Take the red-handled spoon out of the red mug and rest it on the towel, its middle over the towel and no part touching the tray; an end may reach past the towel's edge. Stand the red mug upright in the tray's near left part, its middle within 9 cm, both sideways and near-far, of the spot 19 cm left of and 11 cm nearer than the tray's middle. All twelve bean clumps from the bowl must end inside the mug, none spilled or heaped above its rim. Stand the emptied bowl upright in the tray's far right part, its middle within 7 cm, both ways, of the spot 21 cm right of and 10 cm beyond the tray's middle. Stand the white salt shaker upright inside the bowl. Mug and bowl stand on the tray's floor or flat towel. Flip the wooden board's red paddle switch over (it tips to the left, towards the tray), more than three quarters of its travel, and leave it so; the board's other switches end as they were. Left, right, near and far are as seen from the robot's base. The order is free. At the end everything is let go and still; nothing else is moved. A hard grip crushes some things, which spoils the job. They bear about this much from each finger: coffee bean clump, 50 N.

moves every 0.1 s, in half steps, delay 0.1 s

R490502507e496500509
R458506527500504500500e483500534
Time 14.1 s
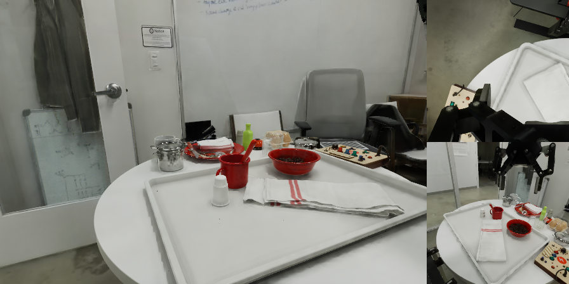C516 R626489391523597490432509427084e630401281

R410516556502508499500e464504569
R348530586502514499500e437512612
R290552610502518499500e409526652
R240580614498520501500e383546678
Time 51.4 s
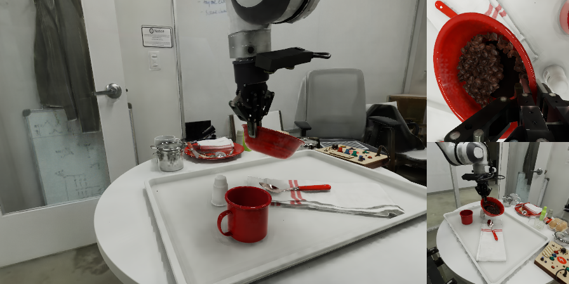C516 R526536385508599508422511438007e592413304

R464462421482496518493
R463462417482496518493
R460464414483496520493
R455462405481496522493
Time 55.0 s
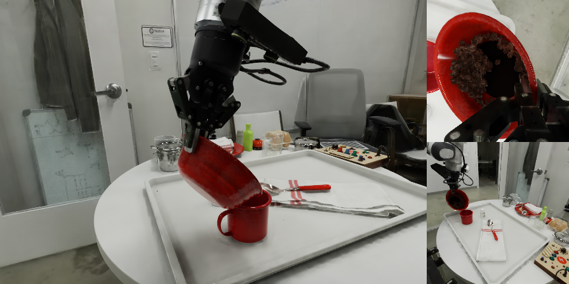C516 R495530334473594479428466440007e597407294

R510496512495500506493
R519490522489500512493
R529484529482500518493
R536478531478500523493
R541474526476498524493
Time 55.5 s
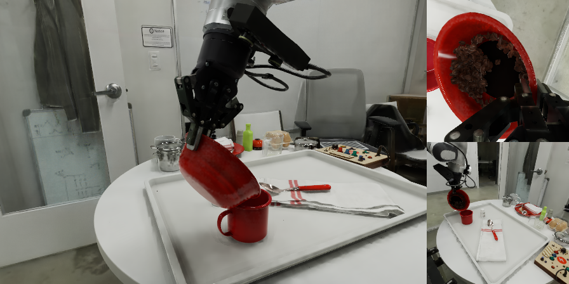C516 R496530337466591475430458442007e598407295

R541470519476498526493
R536472510478496523493
R531476506481496520493
R527478500484496515493
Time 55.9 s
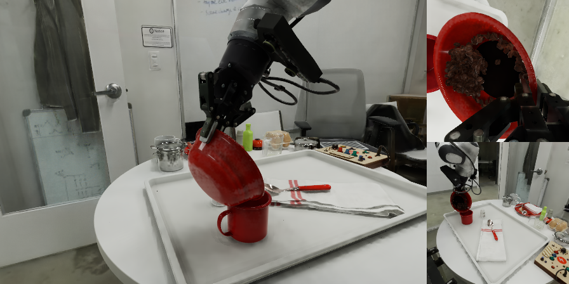C516 R500529342455583466436444447007e600407297

R522478498485498513493
R520478498485498513493
R520478498485498513493
R521478502485498513493
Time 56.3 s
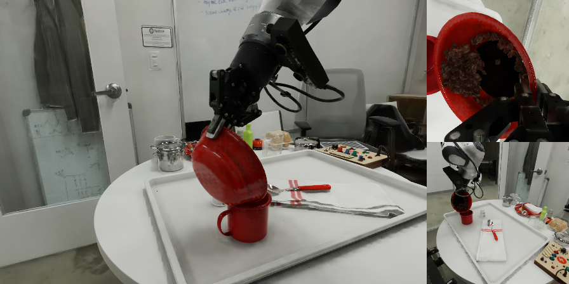C516 R503527344449577461441436451007e601407299

R521478502487498512493
R522478504487498512493
R521480502485498513493
R521480502485498513493
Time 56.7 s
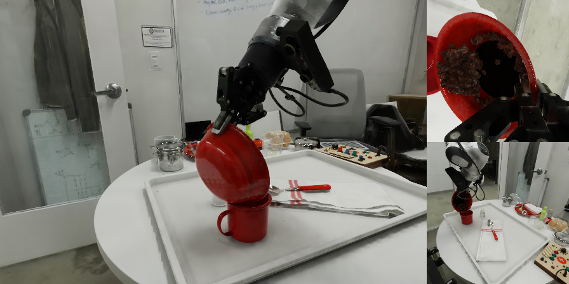C516 R505526345446573458444432453007e602407300

R520482505485498513493
R520484505485498513493
R518486505485498513493
R518486505485496513493
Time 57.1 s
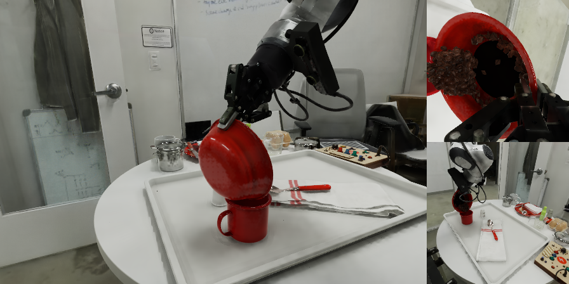C516 R507525346441567455448426457007e603407301

R518488505485496513493
R517486508485498513493
R515486508485498513493
R514486511485498513493
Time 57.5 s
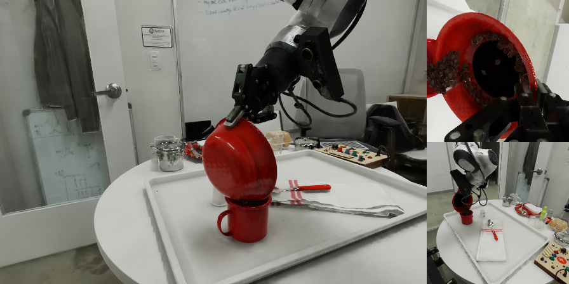C516 R510524348438562452453421460007e603408303

R514486511485498513493
R517486514484498515493
R518486518480496518493
R513488515484496515493
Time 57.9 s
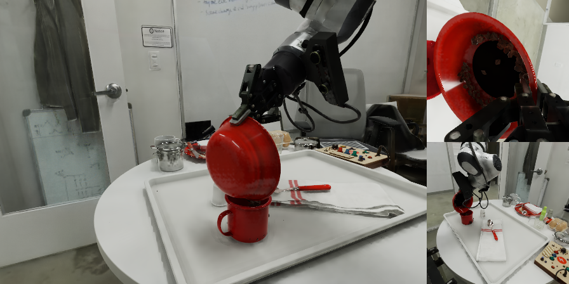C516 R512523349434554449458416465007e603409306

R511490517485496513493
R508490514485498513493
R508488512485496513493
R510488514485496513493
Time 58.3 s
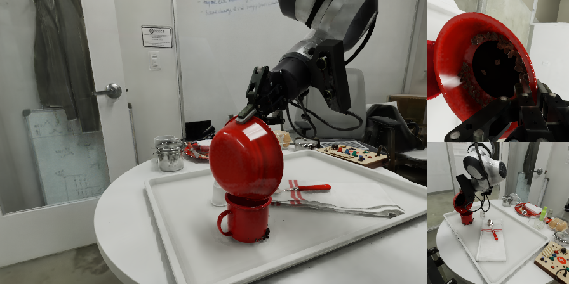C516 R514523351431549446463413469007e603410309

R513490515485496513493
R513490517485498513493
R510490512486498510493
R507490508490498507493
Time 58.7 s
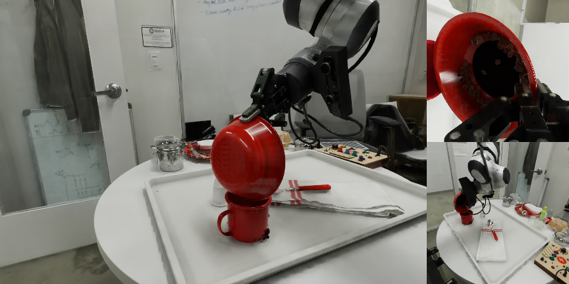C516 R516523353429543444468410472007e602412312

R501488504491496505493
R499486502493496504493
R498486501493496504493
R500486500492496502493
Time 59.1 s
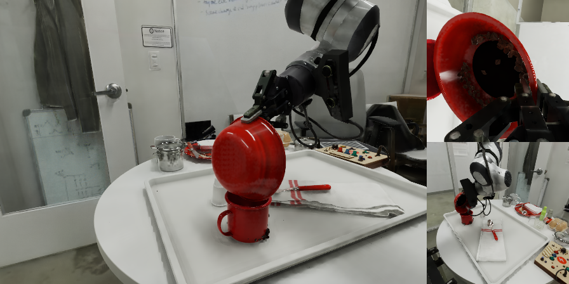C516 R517523353428540444469409474007e602413314

R501490502494498502493
R503496503
hold
hold
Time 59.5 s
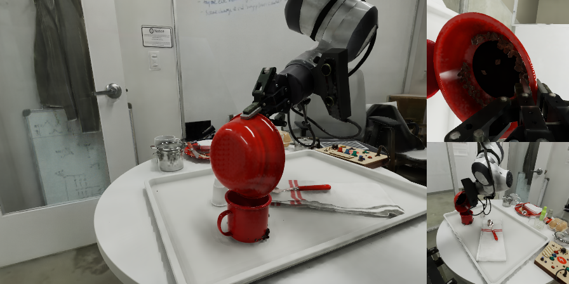C516 R516522353428538442471408475007e602413315

hold
hold
hold
hold
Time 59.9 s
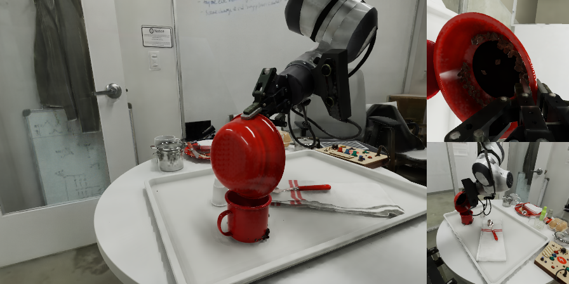C516 R517522354428538442471407476007e601413315

R506482507505498494493
R510464514507498490493
R525478536519498478493
R539494553528500467493
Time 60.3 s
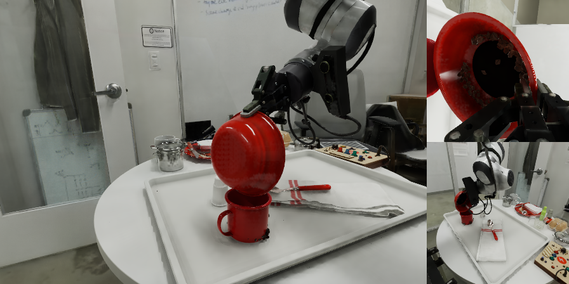C516 R517521355429540442469408475007e602413314

R547518568536500460493
R548532571540500457493
R533528549530500468493
R531532549530500466493
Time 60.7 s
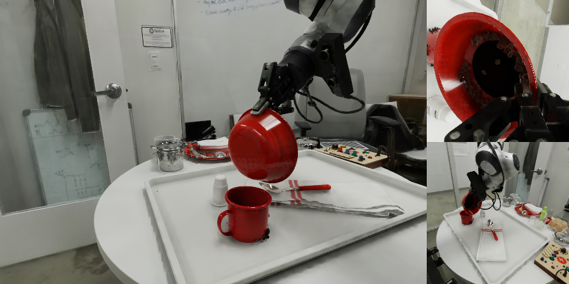C516 R524523365438559449454420463007e604411312

R535536556533500463493
R528528546529500471493
R530528552531500470493
R535532561534498465493
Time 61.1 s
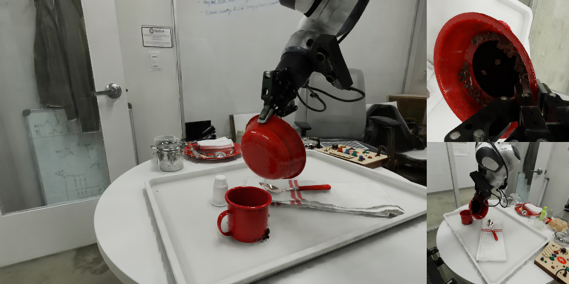C516 R528528372449574457442433454007e603411311

R529524548528498473493
R529526556529498471493
R534534565534498467493
R528530554528498473493
